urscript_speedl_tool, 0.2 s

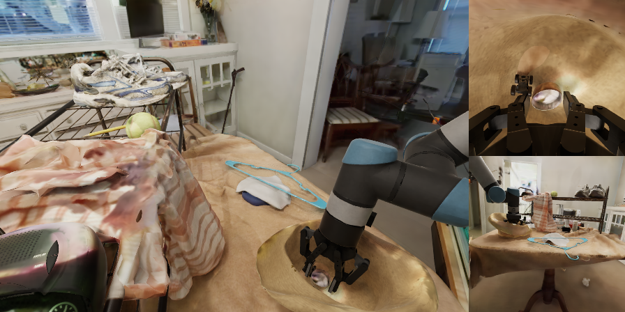R 177 479 280, -21 95 -23, 75 1 -66, 43. Camera 523, -1 52 85, 100 2 0

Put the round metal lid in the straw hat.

speedl(in_tool([-0.031, 0.001, -0.094, 0.00, 0.00, 0.00]), a=5)
rq_move(245)
